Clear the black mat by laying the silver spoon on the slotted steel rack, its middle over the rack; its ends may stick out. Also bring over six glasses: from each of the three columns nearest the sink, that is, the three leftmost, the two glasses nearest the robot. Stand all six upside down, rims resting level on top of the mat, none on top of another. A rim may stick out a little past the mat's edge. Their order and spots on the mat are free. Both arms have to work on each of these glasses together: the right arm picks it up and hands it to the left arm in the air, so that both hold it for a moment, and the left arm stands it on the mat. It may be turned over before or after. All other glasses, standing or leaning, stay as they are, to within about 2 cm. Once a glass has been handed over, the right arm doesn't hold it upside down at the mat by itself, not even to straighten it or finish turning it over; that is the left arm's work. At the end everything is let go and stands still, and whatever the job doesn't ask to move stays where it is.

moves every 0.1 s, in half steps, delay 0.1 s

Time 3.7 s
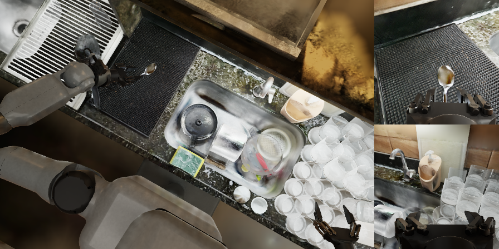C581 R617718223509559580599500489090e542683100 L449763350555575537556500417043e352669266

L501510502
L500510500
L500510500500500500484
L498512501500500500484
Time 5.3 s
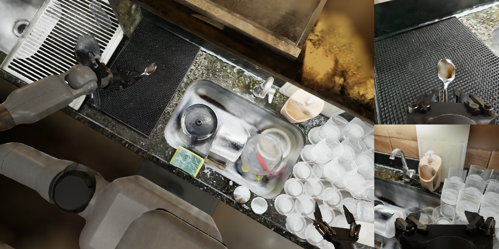C581 R617718223509559580599500489090e542683100 L450770350555575537556500417028e354669270

L500508500
L500508500
L500506500
L498506501
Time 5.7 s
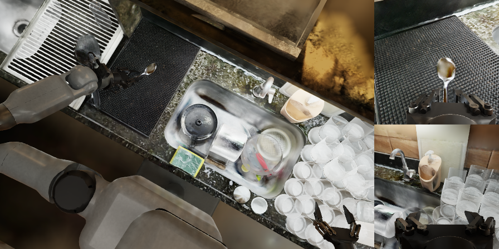C581 R617718223509559580599500489090e542683100 L450772350555575537556500417028e354668271

L499506503
L499506503
L500500500
L500500500
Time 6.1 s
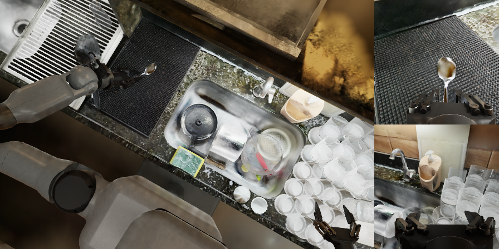C581 R617718223509559580599500489090e542683100 L450772350556574537556500417028e354668272

hold
hold
L500500500500500500472
L500500500500500500472
L500500500500500500483
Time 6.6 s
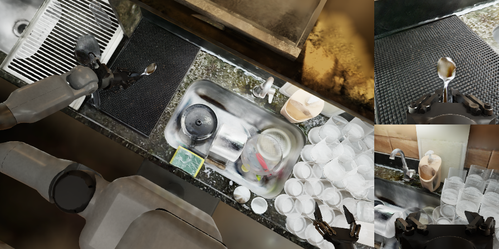C581 R617718223509559580599500489090e542683100 L450772350555574537556500417014e354668272

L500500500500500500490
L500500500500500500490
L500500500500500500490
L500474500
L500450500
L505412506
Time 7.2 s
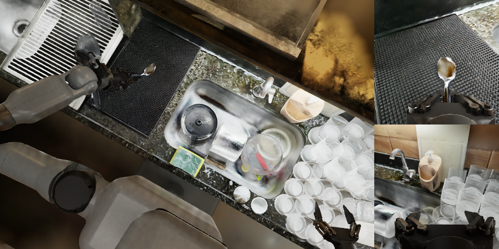C581 R617718223509559580599500489090e542683100 L449770349555575536556500417011e354669270

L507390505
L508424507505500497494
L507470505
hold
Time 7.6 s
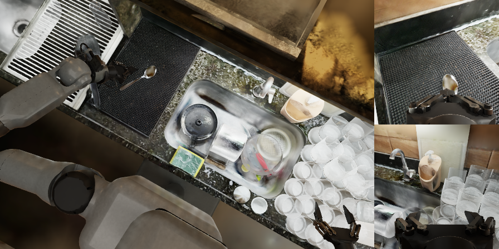C581 R617718223509559580599500489090e542683100 L450755350555575537556500417000e351670263

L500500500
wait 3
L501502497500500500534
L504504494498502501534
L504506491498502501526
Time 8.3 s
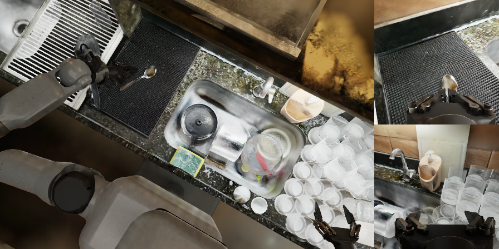C581 R617718223509559580599500489090e542683100 L450755350555574538556501417016e351670262

L506506490500502500508
L505508488
L504508489497502499500
L502510495
